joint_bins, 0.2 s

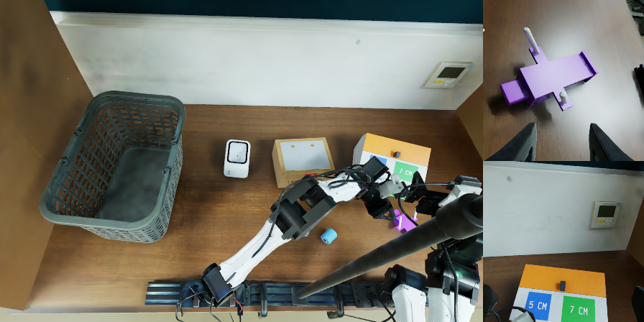R joints -23 16 28 -16 -9 -4, 230 -314 319, 97 -22 -6, -21 -97 9, 100. L joints -57 140 106 -14 43 11, 237 -305 87, -29 -79 -54, -92 7 40, 38. Camera -119 211 940, 54 -3 -84, 0 -100 4

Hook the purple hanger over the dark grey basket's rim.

129 128 128 127 129 128 255 127 132 136 123 129 130 95
